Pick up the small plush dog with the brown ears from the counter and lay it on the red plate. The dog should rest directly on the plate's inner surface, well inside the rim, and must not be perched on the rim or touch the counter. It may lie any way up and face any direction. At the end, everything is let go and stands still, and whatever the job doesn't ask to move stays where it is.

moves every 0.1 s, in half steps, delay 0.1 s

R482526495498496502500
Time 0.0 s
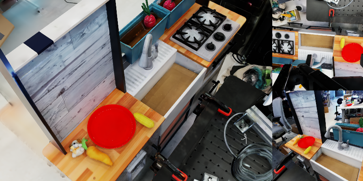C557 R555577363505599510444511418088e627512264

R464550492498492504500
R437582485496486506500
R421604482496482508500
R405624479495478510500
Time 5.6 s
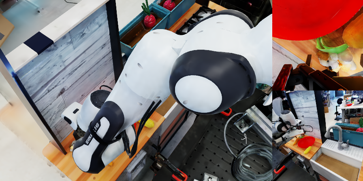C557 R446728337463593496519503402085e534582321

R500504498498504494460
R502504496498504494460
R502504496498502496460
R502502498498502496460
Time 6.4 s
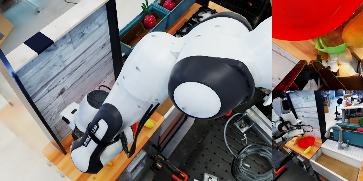C557 R446729337465593495517501401055e533582320

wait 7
R502484498
R502468498502502500490
R508444500504502500490
R514422503508504498490
R537406518510504496490
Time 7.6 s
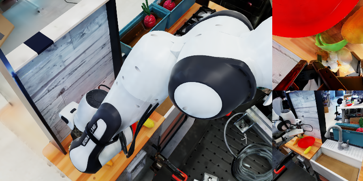C557 R445725337465593496517502401055e533579319

R560398533510506494490
R589414552510506494490
R609434567508506494490
R622468572506504494490
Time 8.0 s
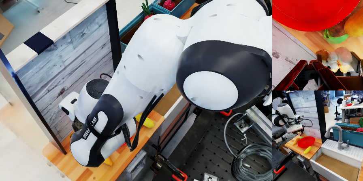C557 R453714344467594501515507401055e535568319

R624492574504502494490
R609516565504498494490
R593530553502496496490
R566536535502494500490
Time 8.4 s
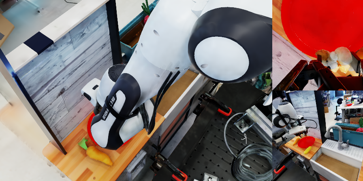C557 R471717356472596503513507401055e540565326

R543542524500494502490
R523542511500494504490
R510536504500496506490
R496522502502496506490
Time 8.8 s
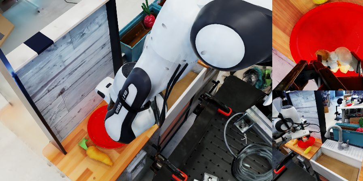C557 R479723359474597503515507401055e543567331

R486510501502496506490
R480502503502496506490
R480500505502498508490
R482500505502498506490
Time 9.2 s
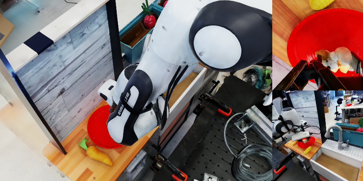C557 R479724359474597503515507401054e543569332

R482500503502498506490
R486502503
R492502502
R496502502
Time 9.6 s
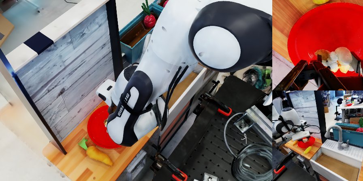C557 R477724359472596503517508402054e543570332

hold
hold
hold
hold
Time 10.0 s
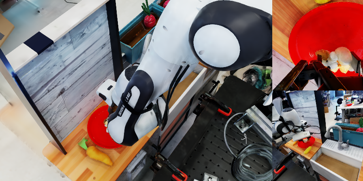C557 R477725359472596503516508402054e543570333

hold
hold
hold
hold
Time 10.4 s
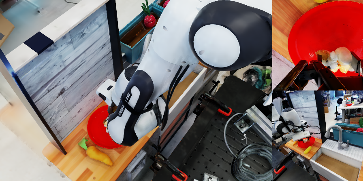C557 R477725359471596503516508402054e543571333

R502508500
R502516502
R502520502
R500520502
R500516504502498500532
R498510506502498500532
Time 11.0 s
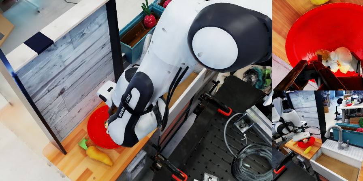C557 R477727358472596503516508402054e543572333

R498506506502498500532
R500504506502500500525
R500504506502500500516
R502504504502500500508
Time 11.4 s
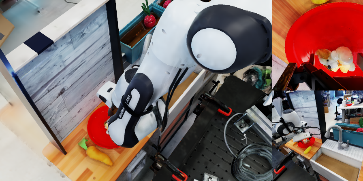C557 R477727359471596503516508402086e543573333

R502504504
R502502502
hold
hold
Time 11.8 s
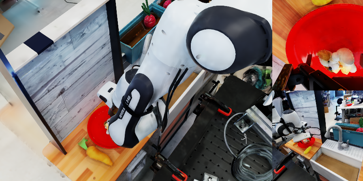C557 R477728359471596504516508402086e543573333

hold
hold
hold
R504482500
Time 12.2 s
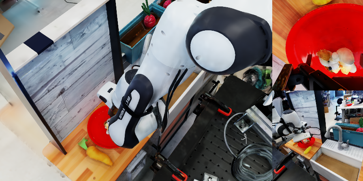C557 R477727359471596504516509402086e543572333

R506464500
R512432499
R520404495
R530384491
R539376486
